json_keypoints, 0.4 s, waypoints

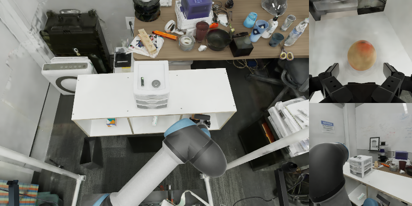R 653 -373 72, 65 -10 -75, -16 -99 0, 85. Camera 158 -86 1303, 45 0 -89, -1 -100 0
{"arm": {"points": [574.9, -361.0, 162.1, 661.3, -321.7, 71.9, 644.8, -425.2, 72.0]}}

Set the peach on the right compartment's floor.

{"arm": {"points": [569.9, -361.7, 172.4, 656.7, -322.9, 82.4, 640.1, -426.6, 83.0]}}
